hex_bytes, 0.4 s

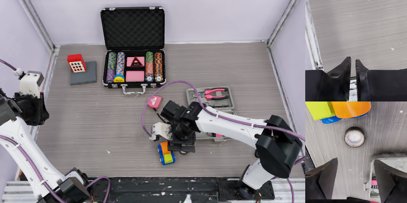R 107 897 323, -15 99 -1, 0 1 100, 59. L -372 697 357, 10 75 65, 99 0 -15, 10. Camera 971, -2 87 49, 100 2 0

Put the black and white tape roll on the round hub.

7FB8008007ED7F380559F800800800800800800E58
